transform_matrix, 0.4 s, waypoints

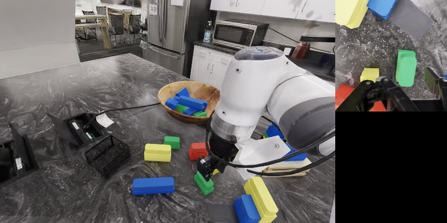R 412 264 83, 0 0 -100, 44 90 0, 52. Camera 386 580 496, 43 -69 -58, -83 -56 5
matrix: -0.898 0.440 -0.002 0.412 0.440 0.898 0.000 0.264 0.002 -0.001 -1.000 0.083; gripper: 0.052

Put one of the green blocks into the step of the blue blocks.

matrix: -0.872 0.489 -0.003 0.418 0.489 0.872 -0.010 0.270 -0.002 -0.010 -1.000 0.014
